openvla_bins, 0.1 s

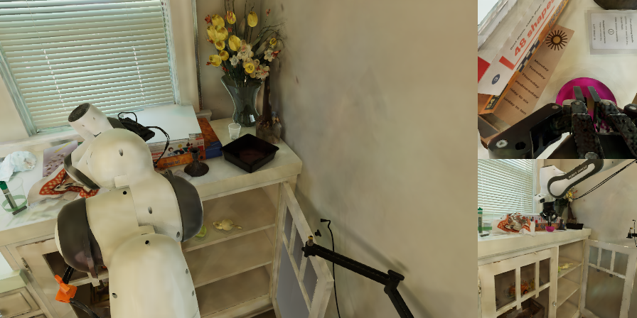R -323 50 1075, 27 50 82, 77 40 -50, 10. Camera 718, 0 -82 -58

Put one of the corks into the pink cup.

128 128 128 127 128 128 7
